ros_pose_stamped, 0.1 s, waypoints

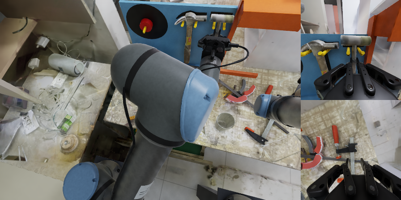R 465 -444 501, 8 -10 -99, -41 -91 6, 42. L 672 -85 725, 99 -7 -14, -6 -100 2, 14. Camera 97 -13 1296, 35 22 -91, 23 -96 -14
right_pose: {position: {x: 0.4648, y: -0.4443, z: 0.5011}, orientation: {x: 0.976, y: -0.209, z: 0.052, w: 0.043}}
right_gripper: {position: 0.0420}
left_pose: {position: {x: 0.6716, y: -0.0851, z: 0.7246}, orientation: {x: 0.753, y: -0.016, z: 0.657, w: 0.030}}
left_gripper: {position: 0.0145}

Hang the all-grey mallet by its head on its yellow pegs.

right_pose: {position: {x: 0.4649, y: -0.4445, z: 0.5010}, orientation: {x: 0.976, y: -0.209, z: 0.049, w: 0.044}}
right_gripper: {position: 0.0412}
left_pose: {position: {x: 0.6862, y: -0.0851, z: 0.7129}, orientation: {x: 0.752, y: -0.014, z: 0.659, w: 0.027}}
left_gripper: {position: 0.0000}
